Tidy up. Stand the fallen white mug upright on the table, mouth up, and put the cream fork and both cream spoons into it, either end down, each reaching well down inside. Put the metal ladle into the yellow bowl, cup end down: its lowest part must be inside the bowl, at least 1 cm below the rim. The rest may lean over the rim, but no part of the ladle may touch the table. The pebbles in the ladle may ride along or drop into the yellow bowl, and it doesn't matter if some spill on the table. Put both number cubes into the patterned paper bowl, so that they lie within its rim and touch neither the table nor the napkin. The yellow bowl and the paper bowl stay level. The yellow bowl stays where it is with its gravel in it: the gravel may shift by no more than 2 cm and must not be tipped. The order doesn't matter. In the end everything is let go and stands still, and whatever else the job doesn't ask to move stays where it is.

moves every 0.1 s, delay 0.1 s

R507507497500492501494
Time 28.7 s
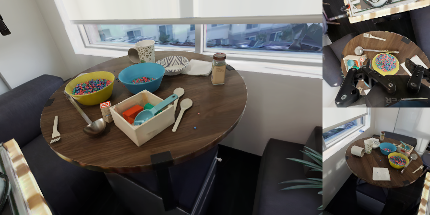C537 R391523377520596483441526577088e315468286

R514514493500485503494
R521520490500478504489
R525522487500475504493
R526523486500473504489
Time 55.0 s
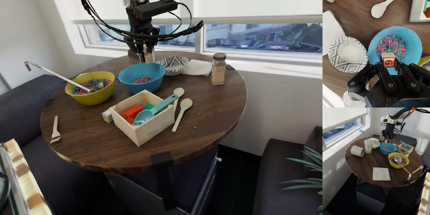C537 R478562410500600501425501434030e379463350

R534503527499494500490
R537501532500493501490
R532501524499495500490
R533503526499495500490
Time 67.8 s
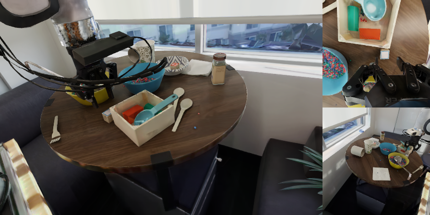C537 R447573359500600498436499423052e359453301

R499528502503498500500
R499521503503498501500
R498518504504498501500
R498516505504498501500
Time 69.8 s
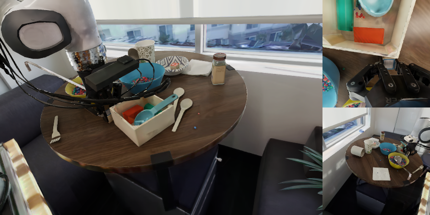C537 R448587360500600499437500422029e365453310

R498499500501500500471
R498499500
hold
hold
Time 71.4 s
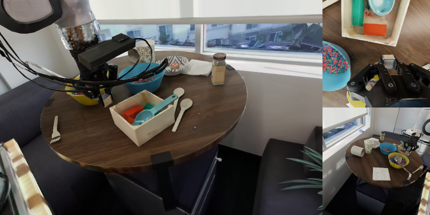C537 R448572364500600504439503421029e360453301

R518486523494501501490
R520495529494501502490
R524499534494501502490
R528500540494501501490
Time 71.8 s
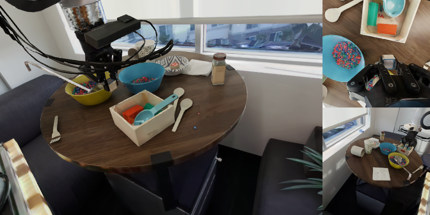C537 R453566371501600505439505421029e362453304

R525501532494500501490
R526501533494500501490
R527501535494499502490
R529499540495499502490
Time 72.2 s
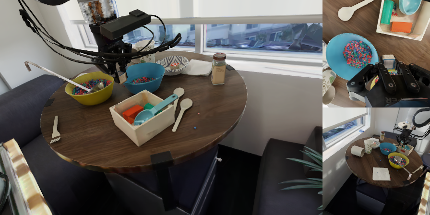C537 R459565381502600504439504421029e367453315

R524500534495499502490
R525502536495499501490
R526503538495499501490
R528502543495499502490
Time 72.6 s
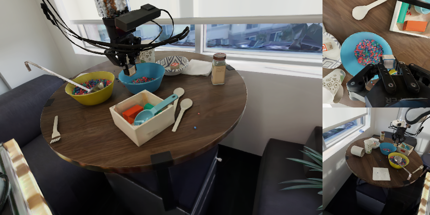C537 R465564391502600504439504421029e372454326

R523503535495499502490
R524504537495498502490
R524505539495498502490
R527504544496498502490
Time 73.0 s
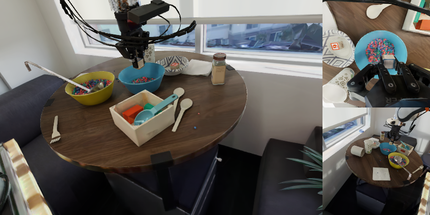C537 R472563400502600503440504420029e376457336

R522505537496499502490
R524507538496499502490
R525508539496499502490
R528507543496499503490
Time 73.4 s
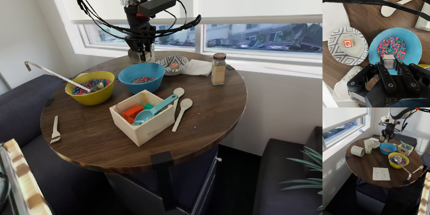C537 R478561411502600503440504420029e380462346

R523508535496499503490
R525510537496499503490
R526512539496499503490
R527511542497499503490
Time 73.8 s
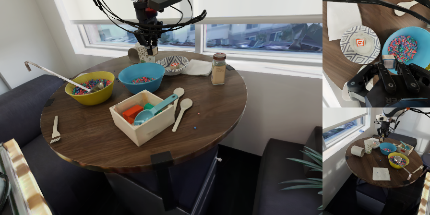C537 R484560420502600502441503419029e384468354

R523512536497499503490e533539528
R520519532497499503490
R517524526497499503490
R515526522497500503490
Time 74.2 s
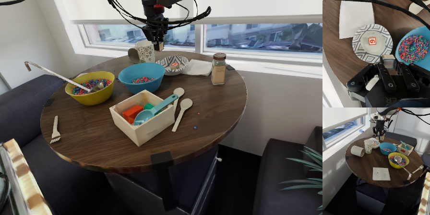C537 R490560430502600502443503418029e390475361

R512526519498501503490
R509524517498501503490
R507522515498501503490
R505519513498501504490
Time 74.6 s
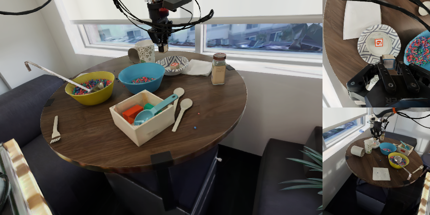C537 R493564434503600501443503418029e394481364

R504519512498502504490
R504519512499502504490
R504519511499502504490
R502518509499502504490
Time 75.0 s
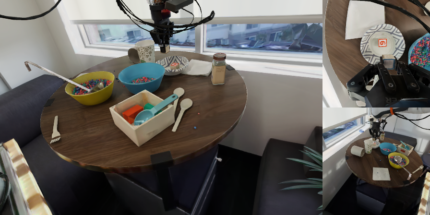C537 R495566437503600501444503417029e396484366

R501517507498502504490
R500515505498502504490
R499514505498502504490
R498514504499502503490
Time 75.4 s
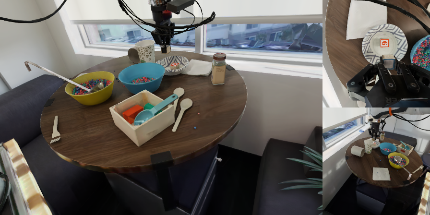C537 R496567438503600501444502417029e397486367

R498514504499503503490
R499512503499502503490
R501508502
R501503502
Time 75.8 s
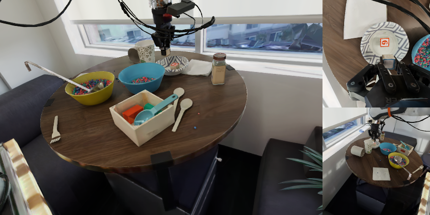C537 R495570438500600500443500418029e399488367

hold
R499497501
R498497500
R498498499
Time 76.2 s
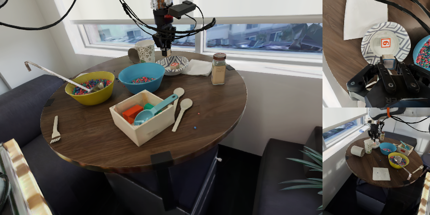C537 R496571439500600500443500418029e400490368

R498500499
R498500499
R498500499
R498500499
R498500499
R498500499
R498512498
R498522498
R498529499
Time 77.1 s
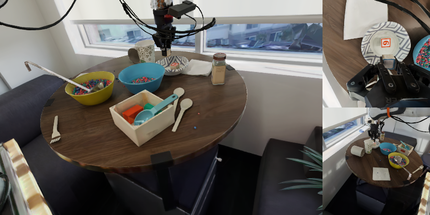C537 R495571438499600499443499418029e400490368

R501525501
R503523503
R504520504
R505518504502500497490
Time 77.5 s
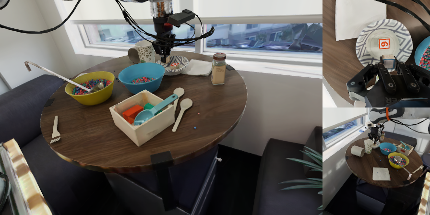C537 R494578438498600498442497418029e400491368

R505517504502500497490
R505516503
R504513503
R504512503
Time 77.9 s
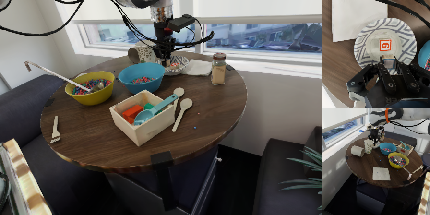C537 R494582438498600499442498419029e400491369

R504512504
R505512504
R505510504
R505508503
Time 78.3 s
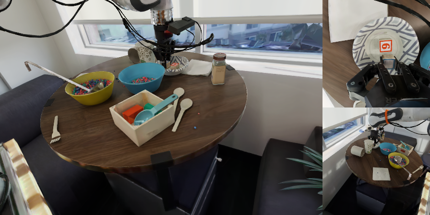C537 R494584438498600499442498419029e400492369

R505506504501499498517
R505504504501499498517
R505504504501499498517
R505504504501499498509
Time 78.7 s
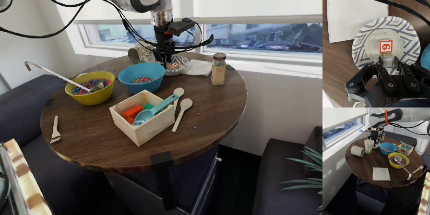C537 R494585438498600499442498419041e400492369

R505504503
R504503502
R503502501
hold
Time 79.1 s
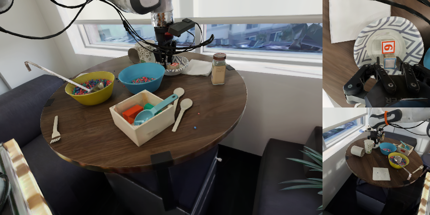C537 R495586438500600499442499419046e400493370

hold
hold
hold
hold
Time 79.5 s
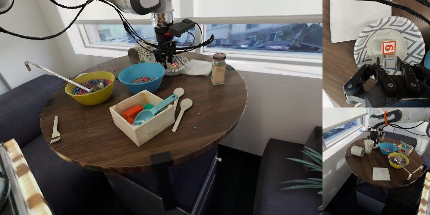C537 R495586439500600499442499418046e400493370

hold
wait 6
R499481500
R499461500
R495443503502505499513
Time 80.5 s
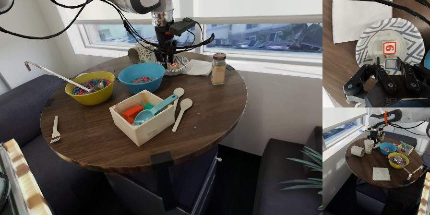C537 R496584439501600500442500418046e400492370

R490431505504510498513
R483433509506518497521
R477440511508522496511
R472453513509525496529
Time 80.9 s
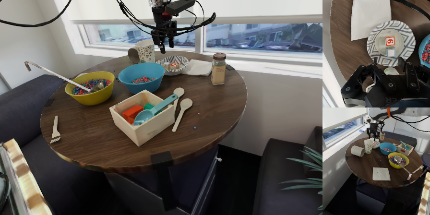C537 R497566443506600505436507424064e397487368

R470464514510526496520
R468476517510527495519
R467483519510527495510
R464491521510527494500
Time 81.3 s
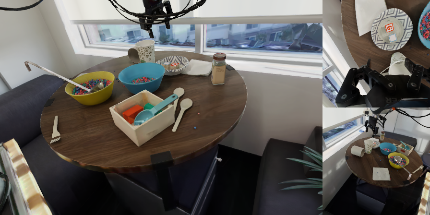C537 R491553451514598513420519442088e389479366

R463497523510527494500e470476489
R462500523509527493500e472479490
R462502524509527494500
R470502514507519496500
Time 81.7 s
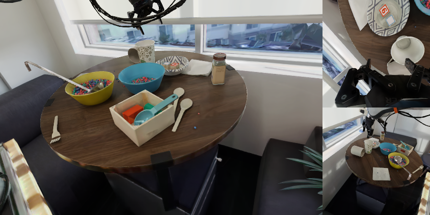C537 R482551462525595518410530468088e381475367

R471501515507519496500
R473500516507521494500
R479499509505516495500
R474500515506517495500
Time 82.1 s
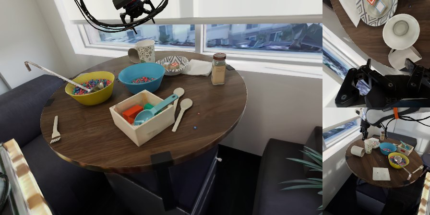C537 R474552470533592519407536488088e375474368

R473501519507520494500
R481501513506516495500
R480506517506518494500
R480510520507520493500
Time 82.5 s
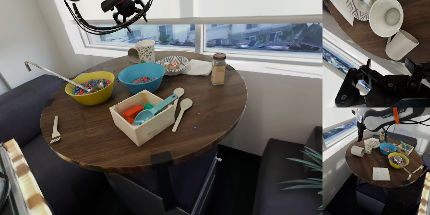C537 R467550477540590520408539506088e369474370

R482517520508522491500
R483522519507521491500
R488524515506518492500
R494523510505516493500
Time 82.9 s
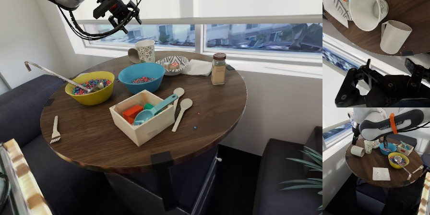C537 R460554484548586518414543526088e363478375

R499519506504513494500
R502514504503511495500e496510509
R502511503503509495500
R502509503503507496500
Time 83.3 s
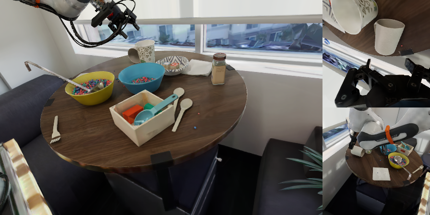C537 R457560486553583515419545539088e359482379

R501509503502506496500
R500509503502506496500
R500510503502506496500
R500508503501505496500
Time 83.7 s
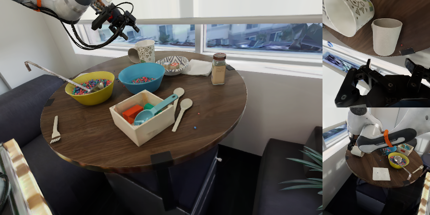C537 R457562487556582514423545544088e359483380

R501506501501503497500
R503503500500502497500
R504501499
R504501498
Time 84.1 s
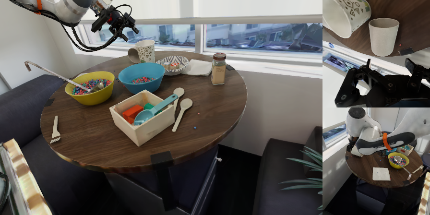C537 R456564488557581513424545547088e358485381

R503501498
R502502499
R501502499
R500502500
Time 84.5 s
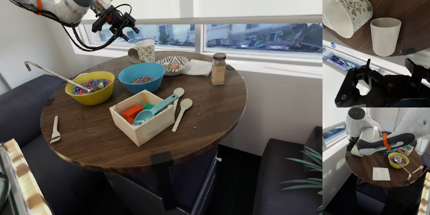C537 R457563488559580512426547547088e358485381

hold
hold
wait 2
R504512495500498501500
R509523490500496501500
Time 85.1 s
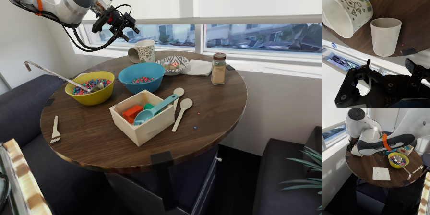C537 R457564488559580512426548547088e358485382

R513531487500496501500
R515534485499496501500
R510525489499497501500
R507521491499497501500
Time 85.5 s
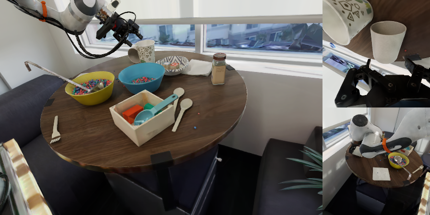C537 R461571485559580514425547547088e359487382

R505517494499497501500
R504516494
R504512495
R504511495
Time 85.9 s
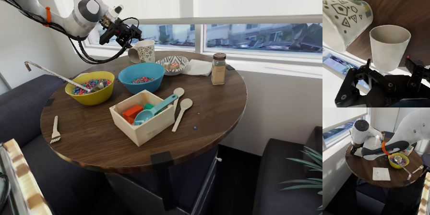C537 R463576484559579514425548546088e360488384

R503510495
R503510495
R503510495
R503510495
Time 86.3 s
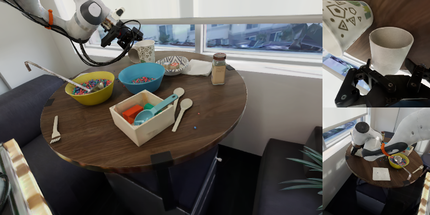C537 R464579483559579514425548546088e361489384

R504511495
R502508495
R501506496
R500504497
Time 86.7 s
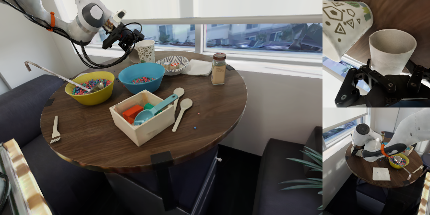C537 R465581482559579514425548546088e361490385

R499502497
R499502497500498502460
R499502497500498502460
R499502497500499502460
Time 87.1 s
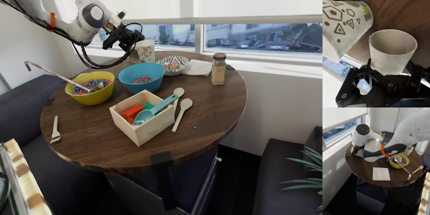C537 R466581482560579514425548545082e362490385

R498502497500500502460
R497502497500500502460
R497502497500500502460
R497502497
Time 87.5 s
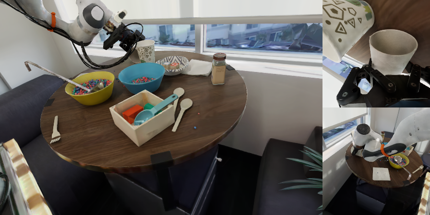C537 R466581482559579515424548544080e362490385

R497502497
R498502497
R498502498
R498502499
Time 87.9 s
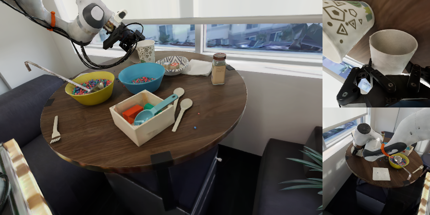C537 R466581482558580515424547544080e362490384

R499502499
R499502499
R499502499
R499502499
R499502499
R499502499
R499502499
R499502499
R499502499
R499502499
R499502499
R499502499
R495492502
R490483504
R484476504494497499490
R480469503488493498490
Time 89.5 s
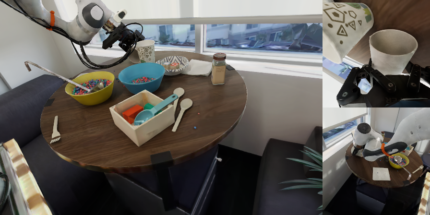C537 R464581482557581515423546544080e362489384

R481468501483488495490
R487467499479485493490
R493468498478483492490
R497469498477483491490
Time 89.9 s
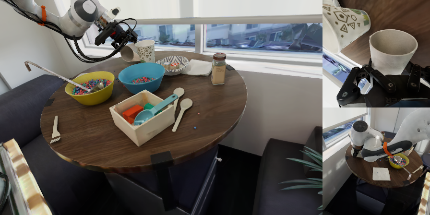C537 R456579480555583507419551529080e359486382

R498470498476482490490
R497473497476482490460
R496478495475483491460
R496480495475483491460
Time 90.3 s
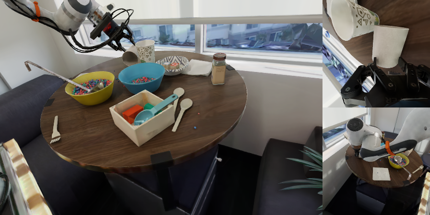C537 R452574478558581499419558503057e357484381

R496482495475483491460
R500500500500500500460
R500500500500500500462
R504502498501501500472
